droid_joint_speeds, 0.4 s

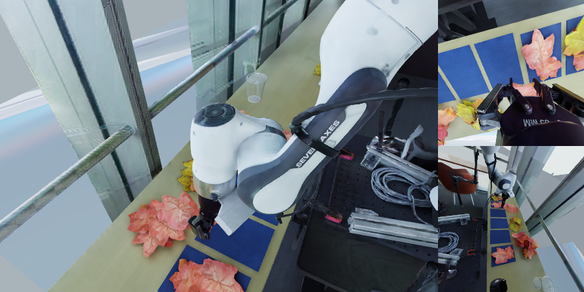R joints 34 39 -1 -109 4 150 43, 523 349 88, 0 5 -100, 23 97 5, 57. Camera 345 637 682, 37 -64 -68, -87 -50 0

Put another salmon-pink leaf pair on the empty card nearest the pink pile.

[0.18, -0.10, -0.08, -0.42, 0.01, 0.27, 0.27, 0.59]
